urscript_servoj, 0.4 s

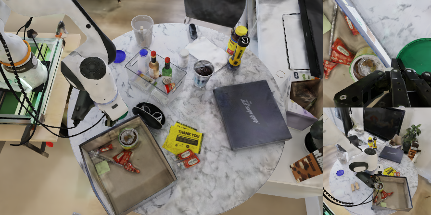R joints 0 13 -27 -143 14 154 -35, 408 -229 140, -1 0 -100, 9 100 0, 3. Camera 602 -595 974, -1 45 -89, 100 2 0
servoj([-0.0007, 0.2182, -0.4746, -2.4931, 0.2468, 2.6953, -0.6073])
rq_move(246)

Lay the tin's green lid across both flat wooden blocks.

servoj([0.0611, 0.1439, -0.4646, -2.6920, 0.2640, 2.8457, -0.4815])
rq_move(255)
